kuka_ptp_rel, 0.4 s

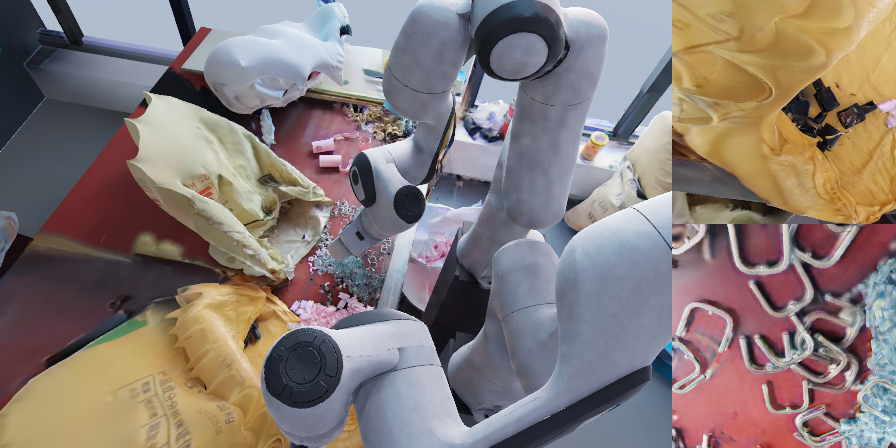R joints -1 9 5 -160 -124 159 24, 323 -121 48, 39 -26 -88, 55 83 -1, 21. L joints 14 -33 21 -152 13 119 69, 298 361 312, 0 -1 -100, 2 -100 1, 78. Camera 248 471 1002, 11 -53 -84, -98 -20 0

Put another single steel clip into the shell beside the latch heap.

R: PTP_REL {A1 0.05, A2 3.70, A3 0.69, A4 1.53, A5 -8.44, A6 -1.19, A7 5.81}
R: GRIP(26.0)
